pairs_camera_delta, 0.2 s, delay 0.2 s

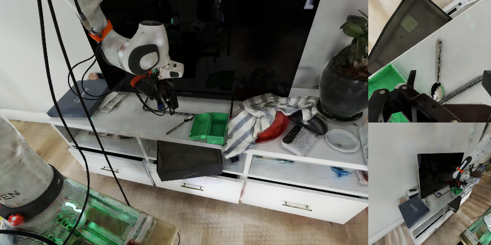R -76 -56 844, 6 71 70, -65 -51 57, 87. Camera 702, -11 -69 -72

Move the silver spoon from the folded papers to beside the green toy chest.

position x=-1 y=-1 z=-3 rotation rx=-0.3 ry=+0.2 rz=+0.0 grip=+1
